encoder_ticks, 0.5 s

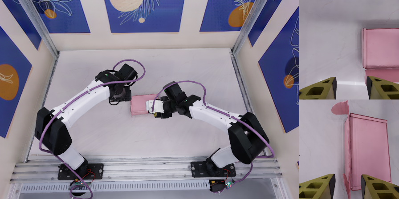R joints 37 84 50 -20 -17 -57, 267 -42 104, 27 59 -76, 93 5 37, 32. L joints -38 94 83 -64 -14 -40, 305 118 166, 36 4 -93, 8 -100 -1, 38. Camera -179 -11 955, 51 -1 -86, -2 -100 0
2470,3001,2621,1822,1849,1403,32,1615,3112,2998,1324,1887,1595,38

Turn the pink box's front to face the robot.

2484,3067,2626,1883,1859,1406,27,1615,3112,2998,1324,1887,1595,38
